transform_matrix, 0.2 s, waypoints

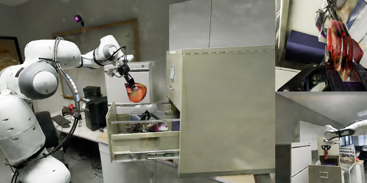R 588 -20 548, 37 -24 -90, 60 80 3, 25. Camera -177 -554 752, 81 53 -24, 54 -84 -5
matrix: -0.707 0.604 0.367 0.588 0.554 0.796 -0.243 -0.020 -0.439 0.031 -0.898 0.548; gripper: 0.025

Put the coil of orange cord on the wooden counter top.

matrix: -0.757 0.508 0.411 0.566 0.476 0.860 -0.186 0.017 -0.448 0.055 -0.892 0.554; gripper: 0.000
